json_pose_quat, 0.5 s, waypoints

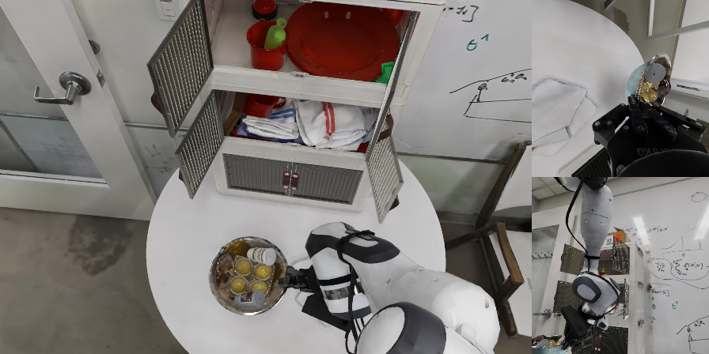R 455 31 210, 1 64 -76, 2 76 64, 9. Camera 120 6 1315, 49 10 -87, 21 -98 0
{"arm": {"position": [0.455, 0.031, 0.210], "rotation": [0.002, 0.010, 0.939, 0.343], "gripper": 0.009}}

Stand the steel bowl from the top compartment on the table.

{"arm": {"position": [0.449, 0.041, 0.122], "rotation": [-0.002, -0.046, 0.938, 0.343], "gripper": 0.000}}
